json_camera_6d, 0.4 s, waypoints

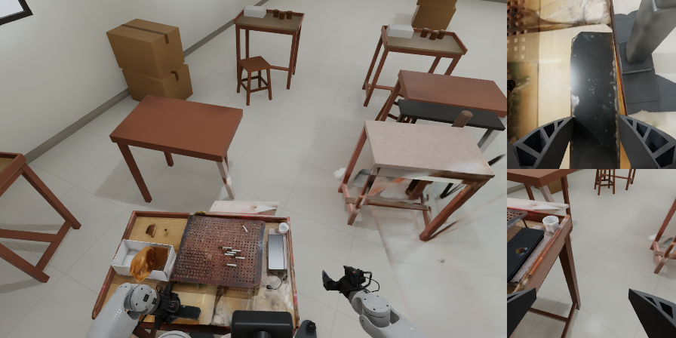R 326 410 1052, -21 -19 96, 97 -13 18, 89. L -304 560 1043, 34 57 75, -13 81 -57, 49. Camera 1205, 2 -68 -74
{"right": {"position": [0.326, 0.410, 1.052], "rotation": [-0.093, -0.972, -0.217, 0.974, -0.134, 0.182], "gripper": 0.089}, "left": {"position": [-0.304, 0.560, 1.043], "rotation": [0.931, -0.094, -0.353, -0.132, 0.814, -0.565], "gripper": 0.049}}

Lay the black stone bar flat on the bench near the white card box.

{"right": {"position": [0.326, 0.410, 1.052], "rotation": [-0.093, -0.972, -0.217, 0.974, -0.134, 0.182], "gripper": 0.089}, "left": {"position": [-0.461, 0.555, 1.049], "rotation": [0.931, -0.096, -0.351, -0.128, 0.817, -0.563], "gripper": 0.005}}
